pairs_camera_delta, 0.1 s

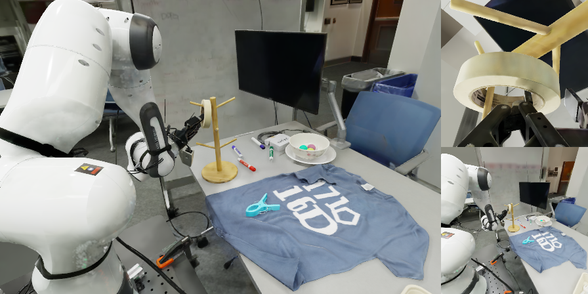R -75 -113 981, 67 -62 40, -17 40 90, 44. Camera 619, -7 -87 -48

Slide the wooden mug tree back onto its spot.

position x=-16 y=+15 z=-12 rotation rx=-0.2 ry=-0.1 rz=+0.3 grip=+1
